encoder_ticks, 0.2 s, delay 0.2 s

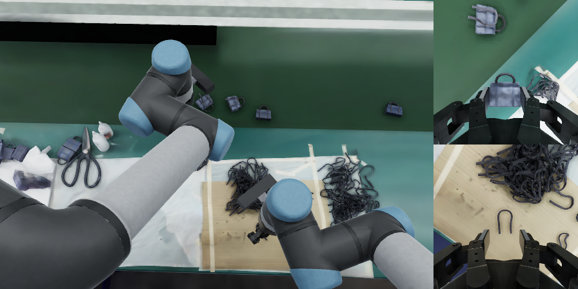R joints -160 -94 139 -136 -90 -20, 281 -58 72, 0 0 -100, 64 -76 0, 42. L joints -207 -69 107 -127 -90 18, 559 169 84, -1 1 -100, -71 -71 0, 42. Camera 121 65 988, 38 1 -93, 3 -100 0
231,984,3628,506,1025,1822,42,-310,1260,3263,601,1025,2249,42

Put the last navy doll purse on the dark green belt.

231,984,3628,507,1025,1822,42,-231,1419,3101,602,1024,2155,2
